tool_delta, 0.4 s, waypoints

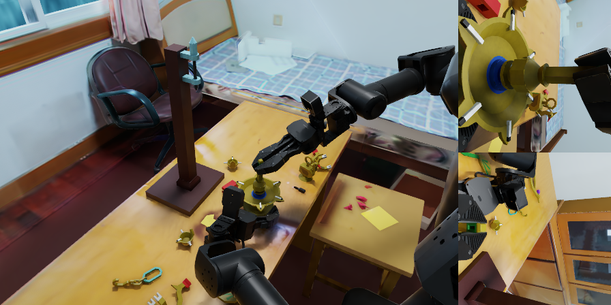R 79 577 684, -82 41 -39, -43 0 90, 12. L 92 727 696, 45 35 82, 88 -2 -47, 91. Camera 760, 0 61 79, 100 0 0

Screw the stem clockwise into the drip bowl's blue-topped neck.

R498500499469499514495 L500501501500500500459
